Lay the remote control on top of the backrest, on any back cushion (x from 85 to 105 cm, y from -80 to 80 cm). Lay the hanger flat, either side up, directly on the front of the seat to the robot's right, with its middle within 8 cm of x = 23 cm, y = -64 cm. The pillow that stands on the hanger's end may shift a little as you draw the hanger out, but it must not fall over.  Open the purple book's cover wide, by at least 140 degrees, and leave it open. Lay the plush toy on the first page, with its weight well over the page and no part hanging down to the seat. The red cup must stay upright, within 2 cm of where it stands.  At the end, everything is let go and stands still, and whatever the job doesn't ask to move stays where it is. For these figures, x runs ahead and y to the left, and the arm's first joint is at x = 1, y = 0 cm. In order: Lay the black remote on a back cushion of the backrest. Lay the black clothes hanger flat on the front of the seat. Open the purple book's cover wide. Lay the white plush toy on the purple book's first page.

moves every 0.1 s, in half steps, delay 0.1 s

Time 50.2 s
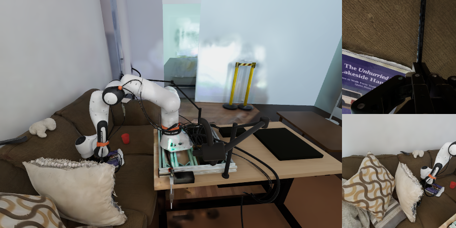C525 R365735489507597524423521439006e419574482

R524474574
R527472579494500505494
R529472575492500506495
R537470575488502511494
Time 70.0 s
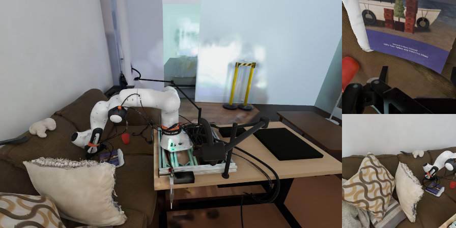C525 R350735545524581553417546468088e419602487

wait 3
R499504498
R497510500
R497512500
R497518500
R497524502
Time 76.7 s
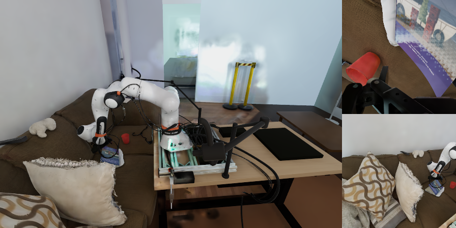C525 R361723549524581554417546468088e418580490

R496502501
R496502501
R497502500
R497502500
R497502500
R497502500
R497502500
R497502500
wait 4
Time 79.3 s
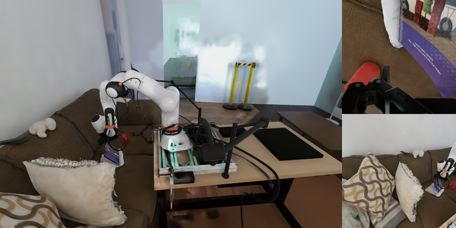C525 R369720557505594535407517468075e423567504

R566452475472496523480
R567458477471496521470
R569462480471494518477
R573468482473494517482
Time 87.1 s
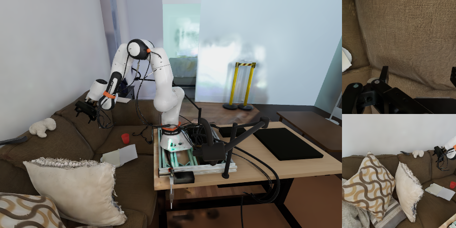C525 R338639513443582503418443504088e459519503

R436474477495512504500
R431480476495510504500
R425482478496510505500
R415480478495512506500e456524460
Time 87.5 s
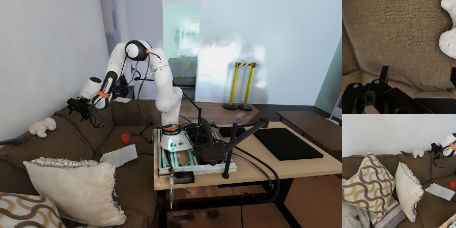C525 R328633509440580504421440508088e455520499

R429486480496510505500
R425486475498508504500
R421484476499506506500
R412480480499508506500
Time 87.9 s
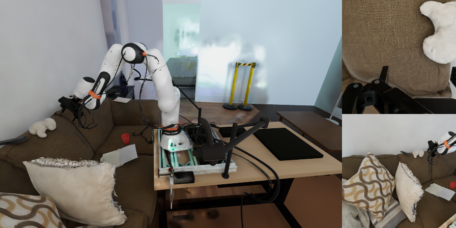C525 R317629505436577506424436513088e450523495

R425486485498508504500
R419494484497508502500
R413502486497508502500
R406504486497508502500
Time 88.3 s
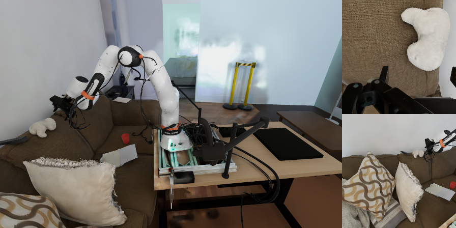C525 R307627503434575507426434516088e445527492

R417506488497508502500
R424514491498506501500
R434518493
R440520496
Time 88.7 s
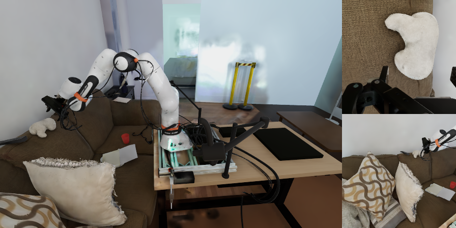C525 R296627501433574508428433518088e439533490

R448518496
R456516497
R464514494
R468512493
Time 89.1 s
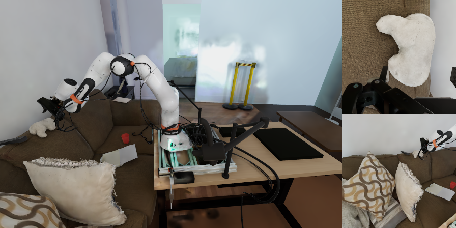C525 R290629502433574508428433518088e435538490

R473510493
R474510491
R474510491
R481510491
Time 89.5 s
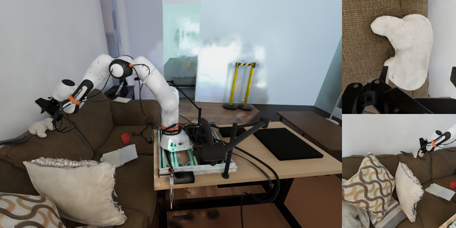C525 R287630502433574509428433518088e433541490

R487508492
R491506491
R494506492
R496504491
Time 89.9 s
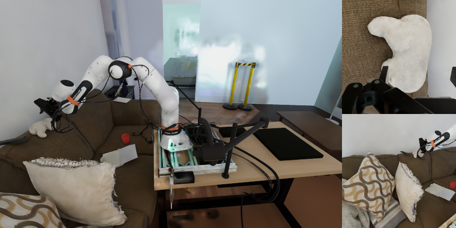C525 R285630502433573509428432517088e432542490

R499506491
R499504491
R499504496
hold
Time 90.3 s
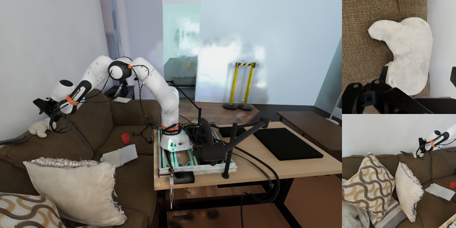C525 R285631500434574508428434520088e432543490

R501500504
R501500504
hold
hold
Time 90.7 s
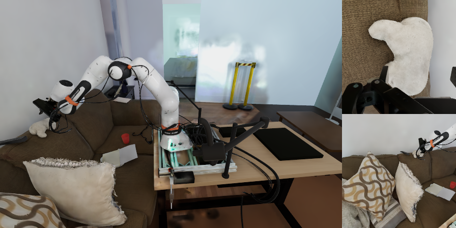C525 R285631501434574508428434519088e432543489

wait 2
R497504500
R493508500
R488512501
R486514501498502501500
R483516500
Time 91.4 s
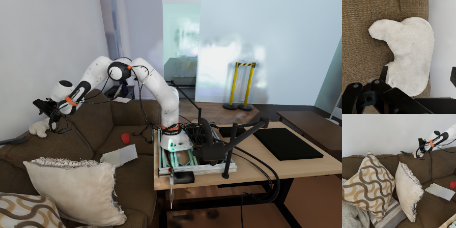C525 R284632501434575508428434519088e431544489

R486512501
R486512501
R484512502
R484512502
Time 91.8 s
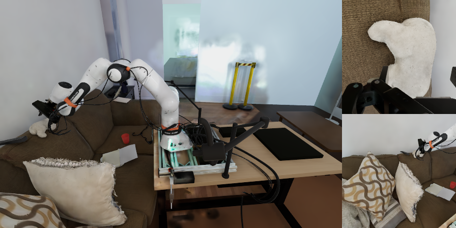C525 R283634501434574508428434519088e429547489

R482514503498504501500
R482514503
R481516501
R481516501
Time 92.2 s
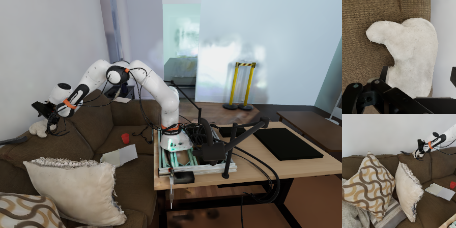C525 R281637501434574509428434519088e428549489

R481516501
R482514503
R481514504
R481514504
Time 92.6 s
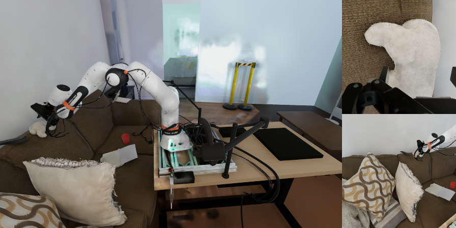C525 R279639501434574509428434519088e426552489

R481514504
R485510503
R485510506
R485512506
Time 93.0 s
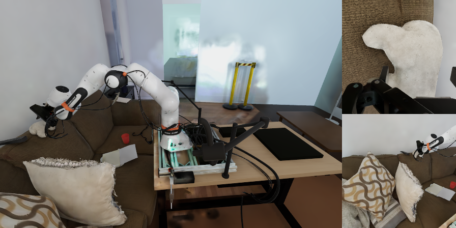C525 R277641501434574509428433519088e425555489

R485512506
R485512506
R483514507
R484512509
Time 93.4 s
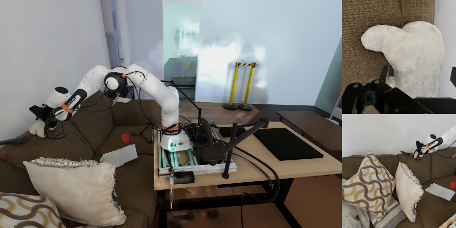C525 R276642501434574509428434519088e424557489

R484512509
R483514510
R484512509
R483512510
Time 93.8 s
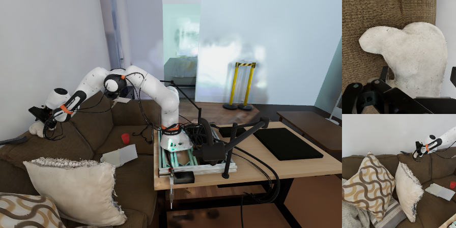C525 R274644501434574509428434519088e423560489

R483514510
R484512509
R483514510
R483516510
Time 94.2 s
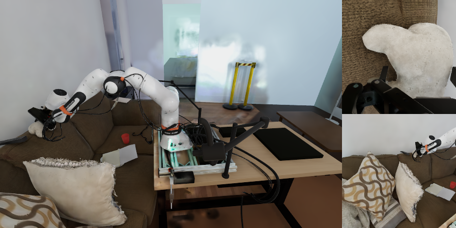C525 R272646501434575509428434519088e422563489

R483514510
R487510509
R491506509
R495504506496504501460
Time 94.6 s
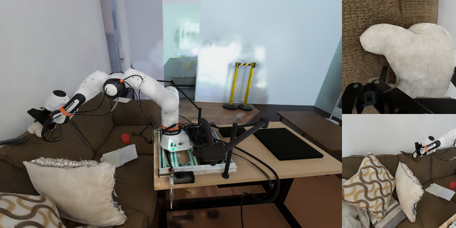C525 R271647501434574509428433519088e421565489

R497504507494504499460
R497504507494504499460
R499508506496504498460
R499508506497502500460
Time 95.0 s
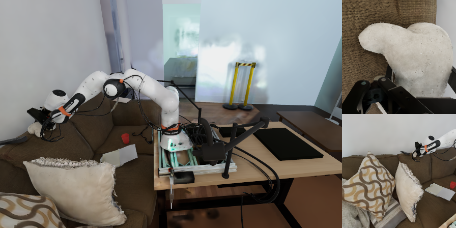C525 R270646502434574509428434521076e421566490

R501508504498502501460
R501508502500500500460
R501508502
R501508502
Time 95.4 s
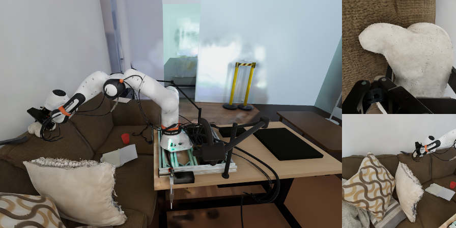C525 R270646502434574509428434522076e421565490

R501508502
R501508502
R501508502
R501508502
R501508502
R501508502
R501508502
R501508502
R501508502
R501508502
R517484500
R530462498
R555442497
R578422498500498497490
R600434505502494496490
R616456510503490493490
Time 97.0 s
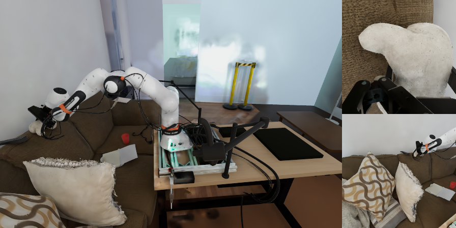C525 R274641503435575509428435523076e424559491

R629480515503486490490
R607488509505488494490
R606494510505486494490
R606498507507484493490
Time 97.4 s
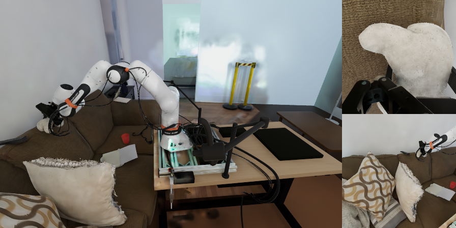C525 R288643507439579506423439520075e429547495

R615504509507482493490
R599496510506486495490
R600498512506486495490
R604500511508484494490
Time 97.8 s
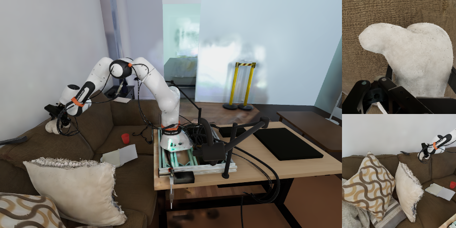C525 R297647509442582504420443517075e433542498

R611504514508482494490
R596498510508484497490
R597502512508484497490
R599508510508484497490
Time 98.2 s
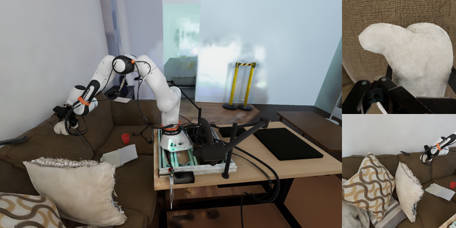C525 R308651513446584502417446513075e437538503

R604516511508482494490
R587508509508484497490
R586512510508484497490
R587516511508484497490
